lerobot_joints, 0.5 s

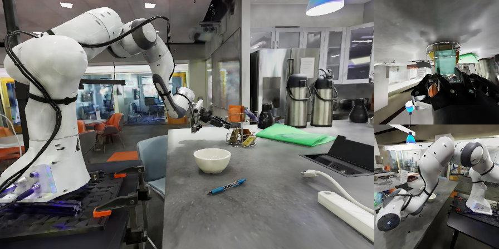R joints 53 54 -7 -84 -81 122 135, 647 419 96, 82 -40 -40, 45 89 4, 51. Camera 282 -565 276, 14 98 -16, 99 -15 -4
{"j1.pos": 52.7, "j2.pos": 54.1, "j3.pos": -7.1, "j4.pos": -84.1, "j5.pos": -80.9, "j6.pos": 121.6, "j7.pos": 134.6, "grip.pos": 58}

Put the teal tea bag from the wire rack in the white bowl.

{"j1.pos": 59.4, "j2.pos": 52.0, "j3.pos": -10.0, "j4.pos": -87.0, "j5.pos": -83.4, "j6.pos": 112.9, "j7.pos": 138.4, "grip.pos": 13}
